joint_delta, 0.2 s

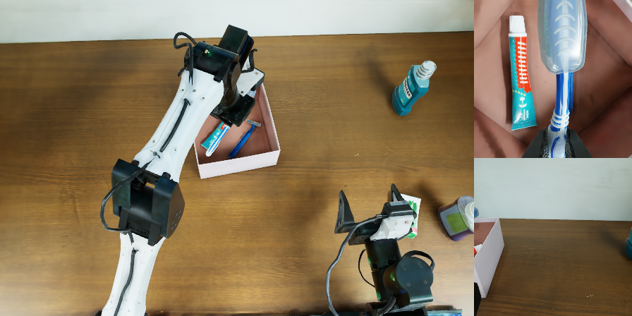R joints 4 1 0 -4 0 1, 247 -233 176, 99 7 -8, 7 -100 0, 98. L joints -26 137 136 -79 5 11, 449 21 127, 12 -15 -98, -60 -80 5, 12. Camera 39 35 907, 37 -2 -93, -4 -100 1

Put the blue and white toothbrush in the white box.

L501567489516496501488
